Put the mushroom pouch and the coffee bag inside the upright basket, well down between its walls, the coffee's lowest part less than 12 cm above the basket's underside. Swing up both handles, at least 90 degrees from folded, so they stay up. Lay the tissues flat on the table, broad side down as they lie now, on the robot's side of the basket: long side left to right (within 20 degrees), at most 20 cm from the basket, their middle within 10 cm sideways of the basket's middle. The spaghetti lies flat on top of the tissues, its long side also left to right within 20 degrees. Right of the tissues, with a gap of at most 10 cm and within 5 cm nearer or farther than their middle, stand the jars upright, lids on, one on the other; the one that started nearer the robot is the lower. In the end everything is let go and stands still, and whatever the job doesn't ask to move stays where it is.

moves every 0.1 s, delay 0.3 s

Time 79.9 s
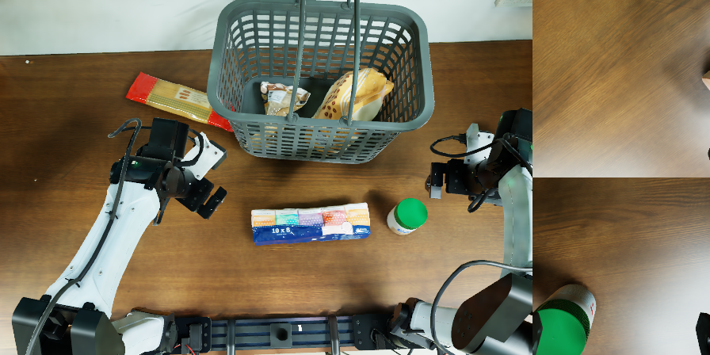C569 R600691316504597523599499487105 L463693318519594527583499445116

R518490511 L473491528504481500500
R519491511502499501505 L475492526504479500500
R521491512502499502505 L477491528504477500500
R527491516 L476492533505472500500
R528492515 L475493534505470500500
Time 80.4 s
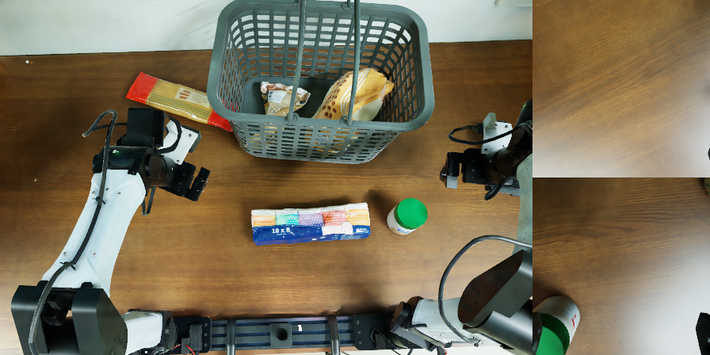C569 R607689319505597523599499487106 L453694325514594531594498465116

R527493515502499501500 L477494534504469500500
R528494515 L477494536504468500500
R528495515502500501500 L479494538505467500500
R528497514 L481495538505467500500
R528499514502500501500 L484495539505467501500
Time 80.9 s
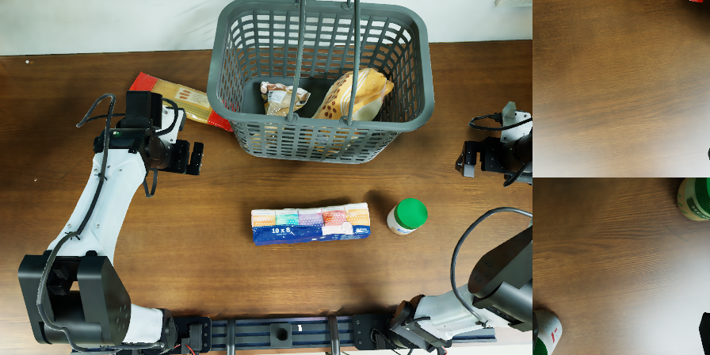C569 R617687325504597523599499485109 L448694336506594535600497493116

R528499514 L486496540505467501500
R528500513502500501500 L490497541505468501500
R528501513502501501500 L492498540505468501500
R528502513 L493499540504468501500
R528502513 L494499540504468501500
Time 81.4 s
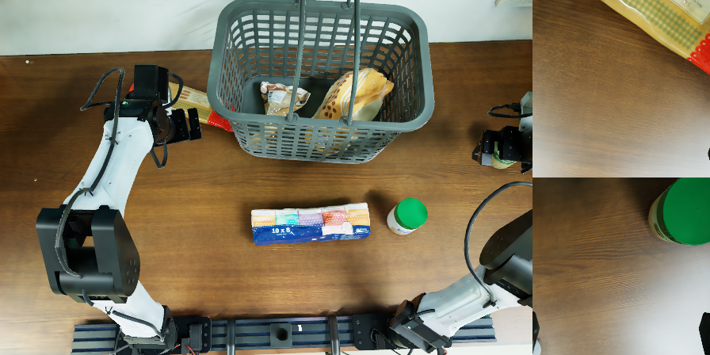C569 R627689331505597523599499483109 L445696351494593537596495529116

R527502512502500502500 L493498539505469501500
R524501510 L493497534506472501500
R521501508502500501500 L493496528506476501500
R514499505 L493495518505483502500
R512499504 L493495516504485502500
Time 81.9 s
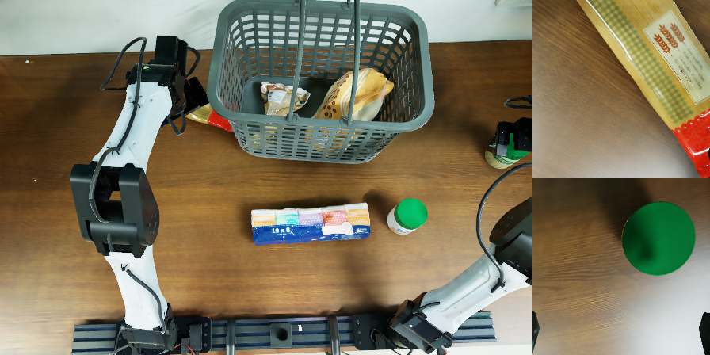C569 R637691336506597523598499481109 L446698366483593533581494559116

R512498503 L493496514503487503500
R513499504 L494497516503488503500
R513500503 L494498513503489503500
R512500502501500502500 L494497512503490503500
R511500502 L494496511503490503500
